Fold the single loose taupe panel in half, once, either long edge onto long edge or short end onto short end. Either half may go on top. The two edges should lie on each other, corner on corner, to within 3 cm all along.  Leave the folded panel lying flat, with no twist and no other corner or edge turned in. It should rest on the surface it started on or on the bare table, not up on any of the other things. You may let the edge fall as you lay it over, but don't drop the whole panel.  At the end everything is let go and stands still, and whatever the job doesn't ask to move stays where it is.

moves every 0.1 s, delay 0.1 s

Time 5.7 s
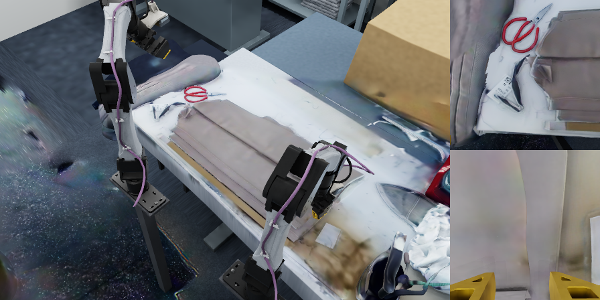C549 R566768417499600491566494425029 L442701521537586535571498429094

R508510511505500496500
R507510510505500496500
R507508510504500496500
R507505510504500496500
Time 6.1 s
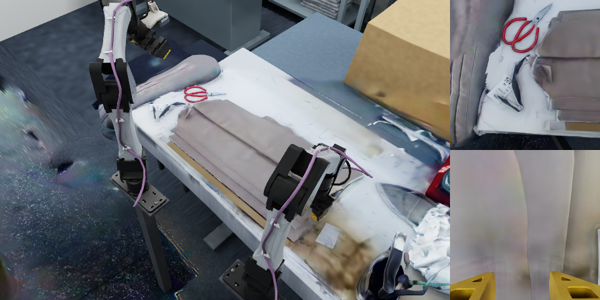C549 R567771417499600492566494425029 L442701521537586535571498429093

R507503510504500496500
R507501510504500496500
R507501509504500497500
R506501509504500497500
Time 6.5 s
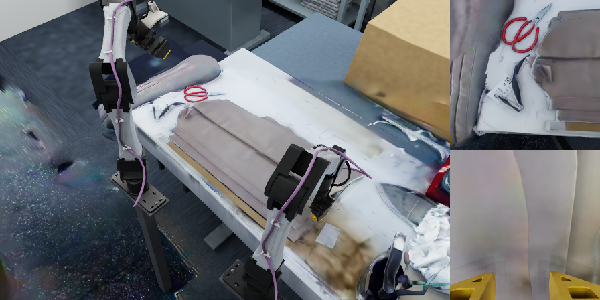C549 R567771417500600492566494425029 L442701521537586535571498429093

R506501509504500497500
R505500508503500497500
R504500505
R502500503
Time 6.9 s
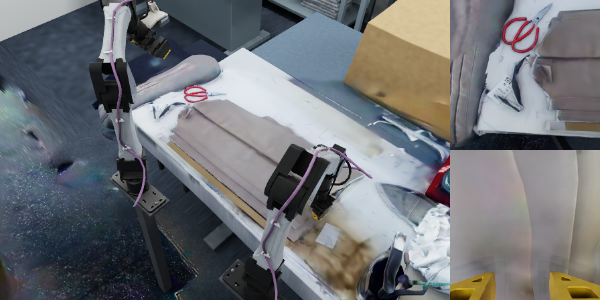C549 R568771419502600495566495425029 L442701521537586535571498429093

hold
hold
hold
R500500500500500500495
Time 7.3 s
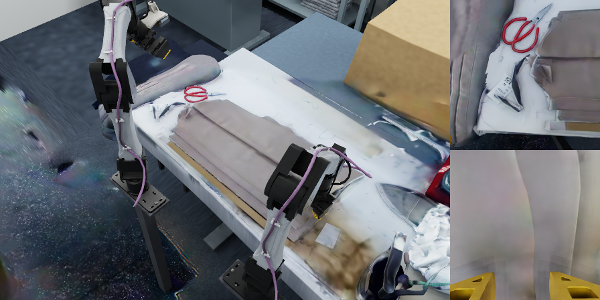C549 R568772420502600496566495425029 L442701521537586535571498429093

R500500499500500500495
R500500499500500500495
R500500499500500500495
R500500499500500500495
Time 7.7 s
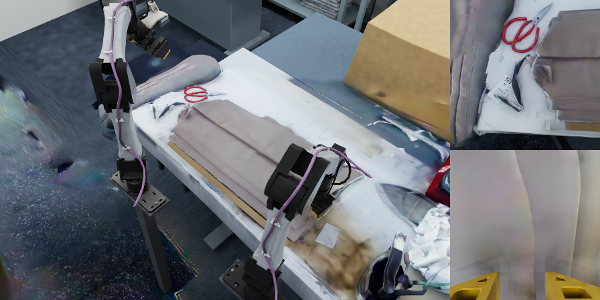C549 R568772420502600496566495425023 L442701521537586535571498429093

R500500500500500500495
R500500499500500500495
R500500499500500500495
R500500499500500500495
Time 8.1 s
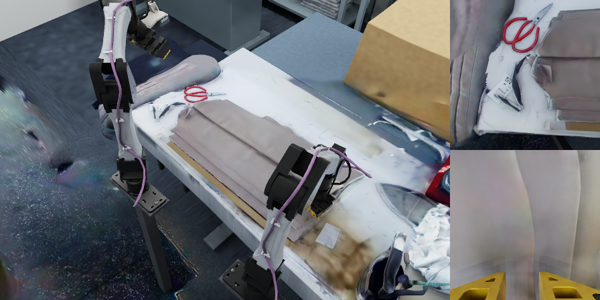C549 R568772419502600495566495425015 L442701521537586535571498429093

R500499500500500500495
R500499500500500500495
R501499500500500500495
R500499500500500500495
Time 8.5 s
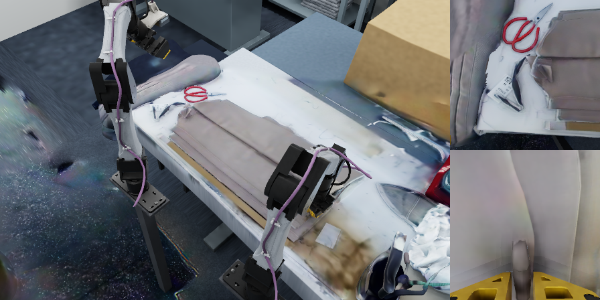C549 R568772419502600495566495425009 L442701521537586535571498429093

R500499500500500500495
R500499500500500500495
R500499500500500500509
hold
hold
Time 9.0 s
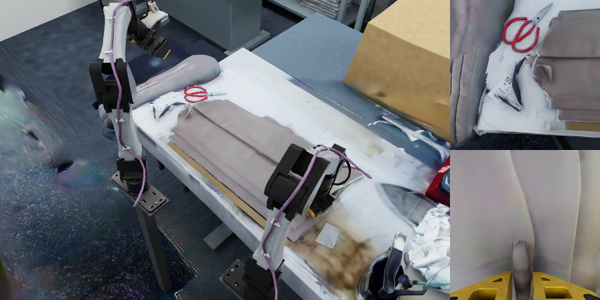C549 R568772419502600495566495425009 L442701521537586535571498429093

hold
R498490503503499503500
R495481505507499507500
R491466509512498512500
R488451512516498516500
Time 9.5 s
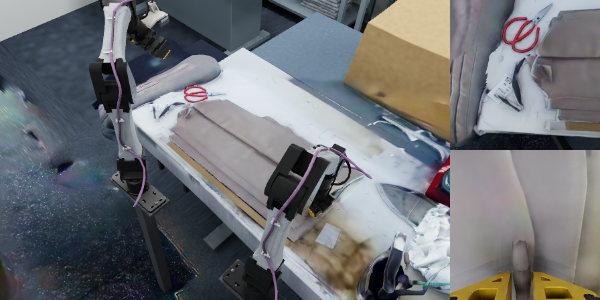C549 R567771420499600497566498425009 L442701521537586535571499429093

R485439515520497518500
R480434515521496519500
R476431516521496521500
R475429515521495522500
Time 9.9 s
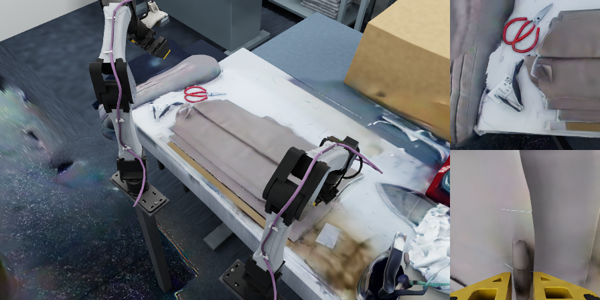C549 R565758424484598513565520427009 L442701521537586535571499429093

R472425515520495522500
R468421515519495521500
R463419517517495519500
R460419518515495518500
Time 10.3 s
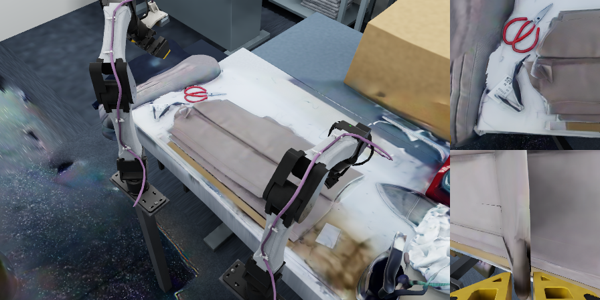C549 R561739431468590529561543434009 L442701521537586535571499429093

R455424520513495517500
R450428523511495518500
R447437527508496518500
R448443530506498518500
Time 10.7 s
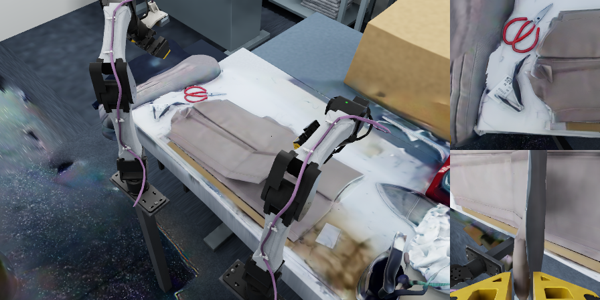C549 R551717439458581540560558445009 L442701521537586535571499429093

R452458530503499516500
R457467528501500514500
R462472526500501512500
R474480518500501510500
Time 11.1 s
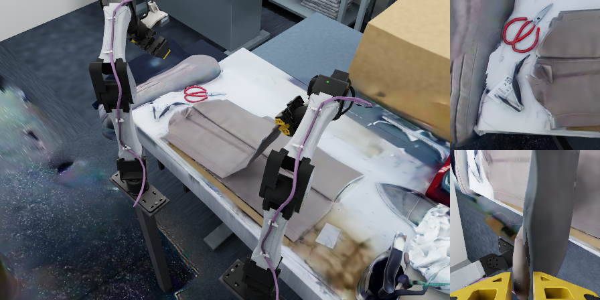C549 R538704449450575543557566451009 L442701521537586535571499429093

R474483520500501508500
R472484524500501507500
R466482531501500505500
R474485524501500504500
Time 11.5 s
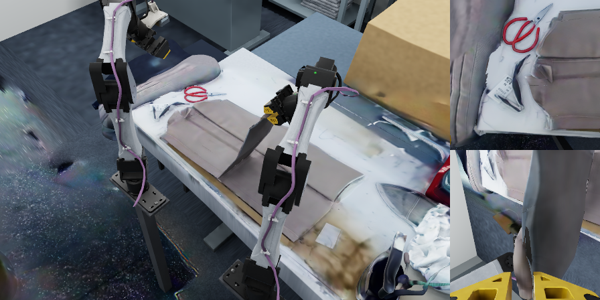C549 R530701455446573542553568450009 L442701521537586535571499429093

R477490526501501503500
R477493529
R473494536
R478495529503500501500
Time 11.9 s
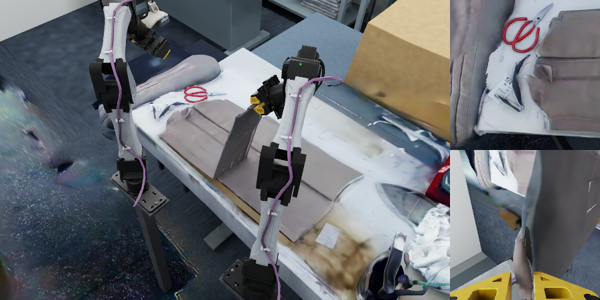C549 R521698462444573540552568449009 L442701521537586535571499429093

R479499530503501501500
R479501531503501500500
R473502537504501500500
R478501531505500500500
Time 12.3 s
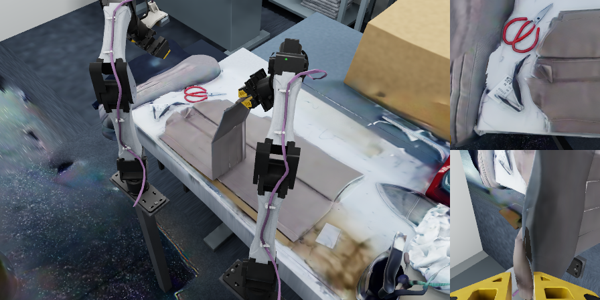C549 R513700470443573538552568448009 L442701521537586535571499429093

R478504531504500500500
R478505532505501500500
R473507537506500500500
R477506529505500500500
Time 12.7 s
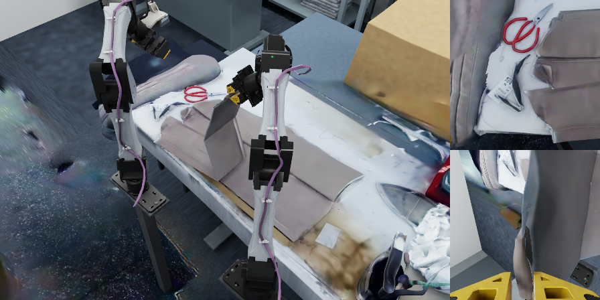C549 R505703477443573537553567448009 L442701521537586535571499429093

R477507530506500500500
R478508531506500500500
R474511535507500500500
R478508530507499500500
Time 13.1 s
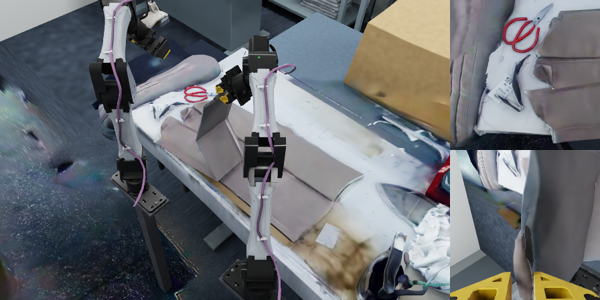C549 R497708483443574536553567448009 L442701521537586535571499429093

R477512528506499500500
R478512529507500501500
R474516533508500501500
R479512527507499501500
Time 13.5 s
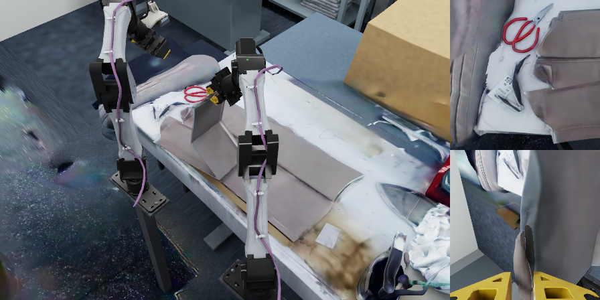C549 R490714489443574535554567449009 L442701521537586535571499429093

R479521527505499501500
R479526528505500500500
R476526531506500500500
R480519525506499501500
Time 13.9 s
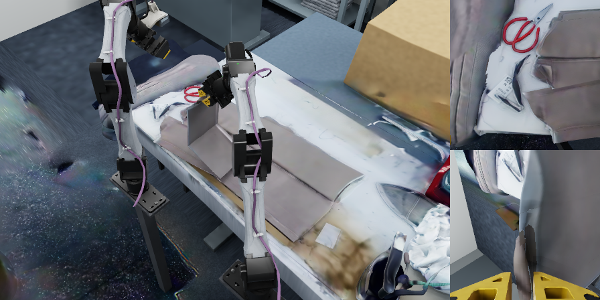C549 R484721494442574535555567450009 L442701521537586535571499429093

R480525525506499501500
R482525526507500501500
R479529528507500501500
R482522524507499501500
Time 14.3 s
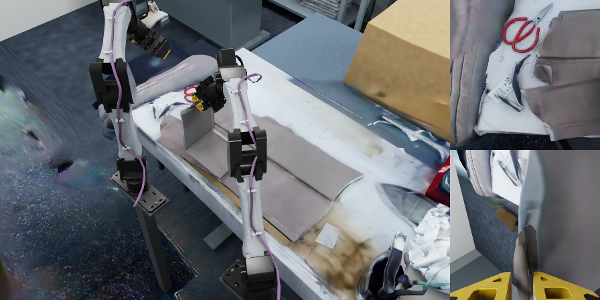C549 R479730498442574534556566450009 L442701521537586535571499429093

R482529523506499501500
R484533522506499501500
R484536523506500501500
R486533520505500500500
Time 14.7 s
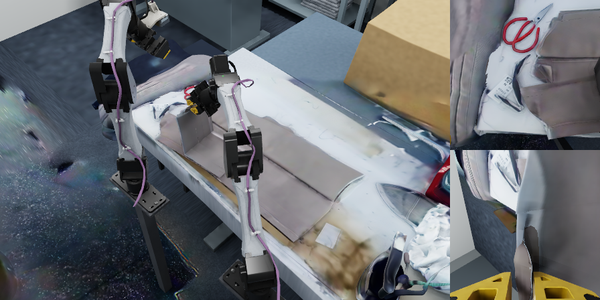C549 R473737502441573535556568453009 L442701521537586535571499429093

R490536518
R494536515
R495532514
R495529513
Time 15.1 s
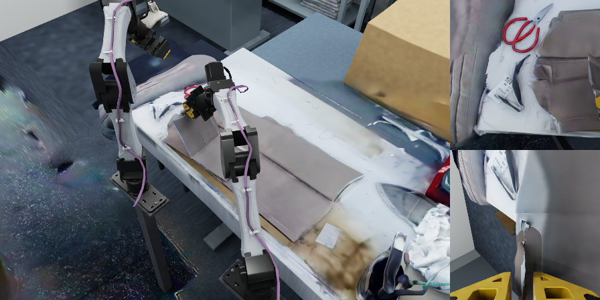C549 R470745505441572536556569454009 L442701521537586535571499429093

R496529512
R497528511
R497526509
R496520509
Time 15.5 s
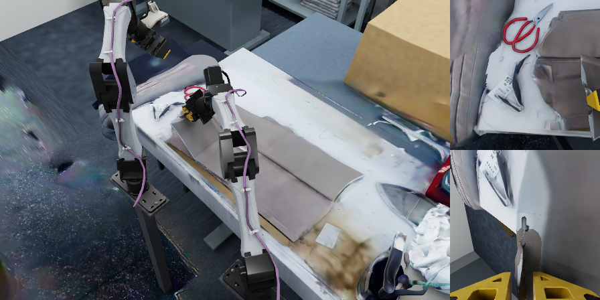C549 R470750506441573536556568453009 L442701521537586535571499429093

R494517510
R494516510
R494514509
R495511508
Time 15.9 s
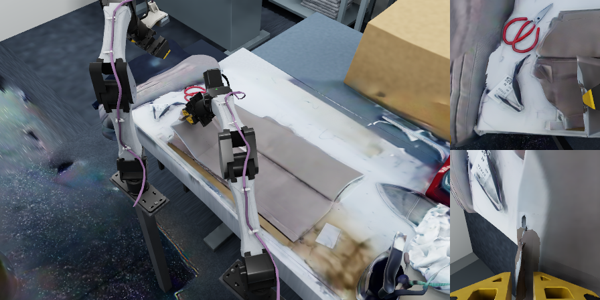C549 R469753507442573536556568453009 L442701521537586535571499429093

R496509508
R496509508
R496509507
R496507506
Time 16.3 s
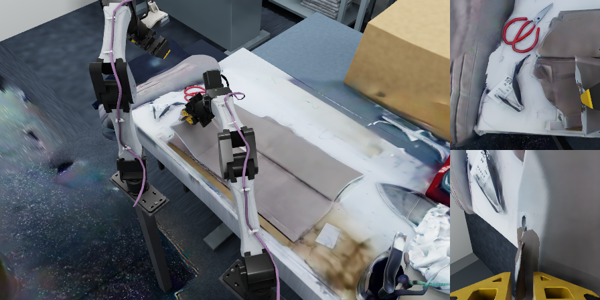C549 R469755508442573536556568453009 L442701521537586535571499429093

R497504504
R498500503
R500498502
hold
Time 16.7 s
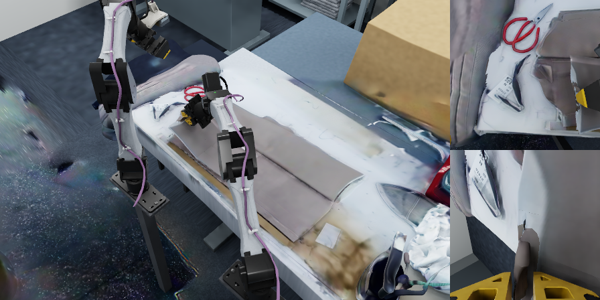C549 R468756509442572537556569454009 L442701521537586535571499429093

hold
R500499500499500501532
R501498499499500500532
R503494498499500500518
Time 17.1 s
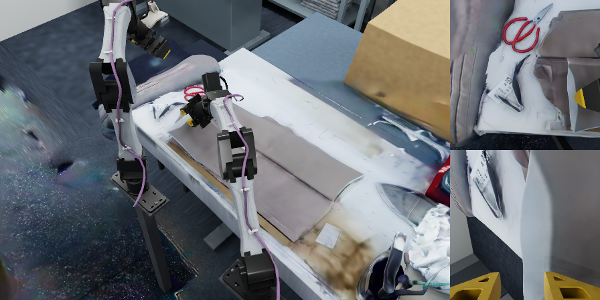C549 R468756509442572538556569454031 L442701521537586535571499429093

R506488496
R515475490
R523462485
R530446478
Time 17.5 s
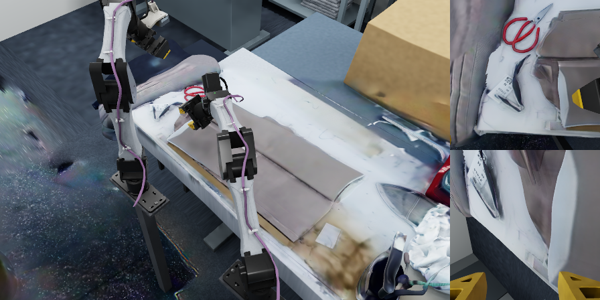C549 R468758508442573536556568453040 L442701521537586535571499429093

R537423476503499501500
R530424481505498502500
R518439485505498502500
R506462485502497502500
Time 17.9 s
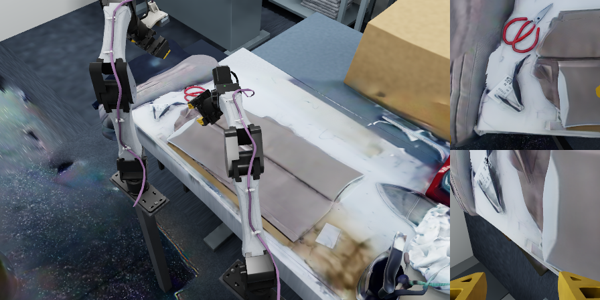C549 R478747505443573538555568452040 L442701521537586535571499429093

R502478485499497501500
R501480486499496501500
R501479487500496501500
R501478489501497502500
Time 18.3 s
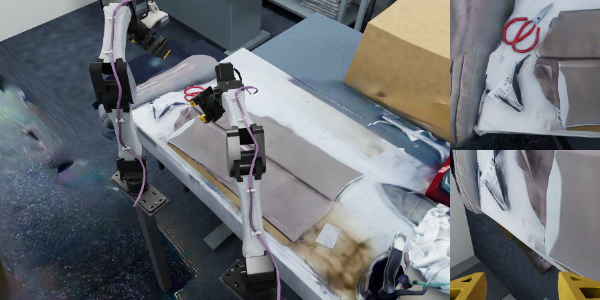C549 R478745504443573537556568452040 L442701521537586535571499429093

R500478493502498502500
R500481496503499501500
R501491499
R502502501
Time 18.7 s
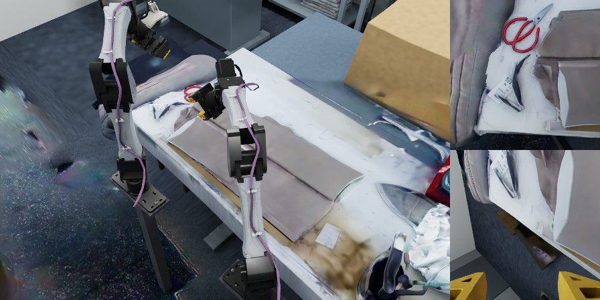C549 R478738502441571537556570455040 L442701521537586535571499429093

R501508501
R501508501
R501508502
R501508502
R501507502
R501507502
R501507502
R501507502
R501507501
R501507501
R501507501
R501506502
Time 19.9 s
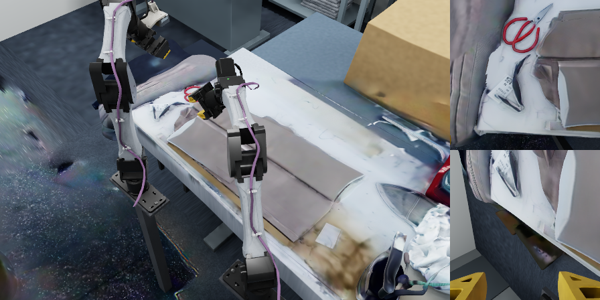C549 R478738501441571537556570455040 L442701521537586535571499429093

R501505502
R501505502
R501504502
R501503502
R501501502
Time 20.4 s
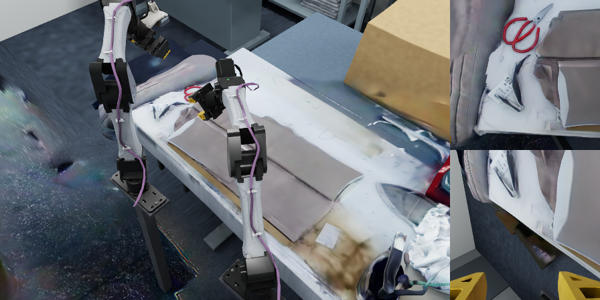C549 R478739501441572537556569455040 L442701521537586535571499429093

hold
R501498501
R501497501
R500497501
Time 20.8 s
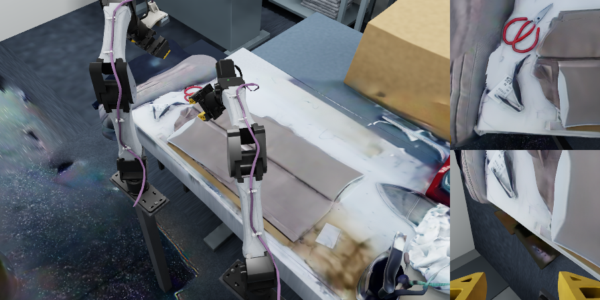C549 R478740501441572536556569454040 L442701521537586535571499429093

R500498501
R500497501
R500497501
R500497501
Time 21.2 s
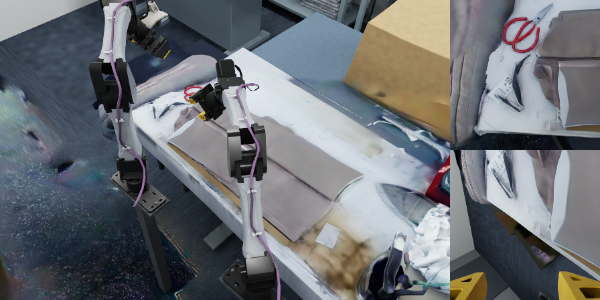C549 R478740502441572537556569454040 L442701521537586535571499429093

R500497501
R500497501
R500498501
R500498501
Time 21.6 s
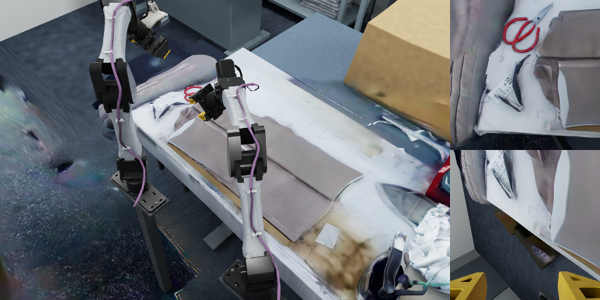C549 R478740502441572537556569454040 L442701521537586535571499429093

R500498501
R499498501
R499498501
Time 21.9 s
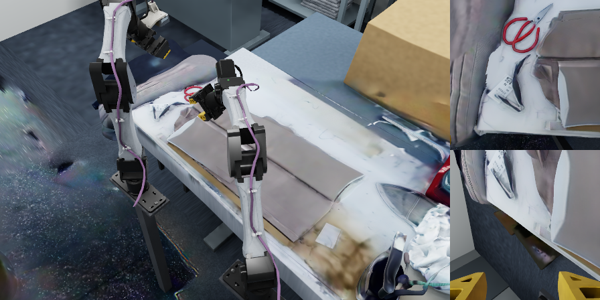C549 R478740502441572537556569454040 L442701521537586535571499429093

done
